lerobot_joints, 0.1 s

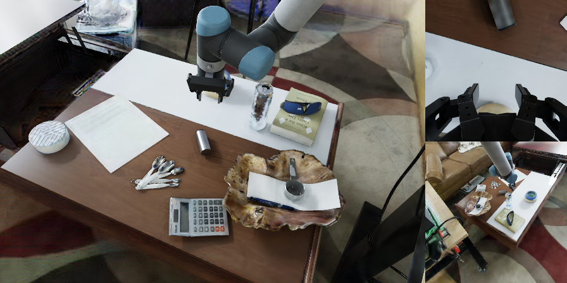R joints -183 -1 66 -163 -100 -123, 734 57 100, 14 -17 -98, 87 49 4, 52. Camera 337 610 691, 37 -53 -76, -81 -59 3
{"j1.pos": -182.9, "j2.pos": -1.5, "j3.pos": 65.9, "j4.pos": -162.8, "j5.pos": -99.6, "j6.pos": -122.7, "grip.pos": 61}

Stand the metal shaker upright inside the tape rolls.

{"j1.pos": -172.8, "j2.pos": 0.7, "j3.pos": 73.1, "j4.pos": -177.3, "j5.pos": -106.0, "j6.pos": -128.8, "grip.pos": 61}
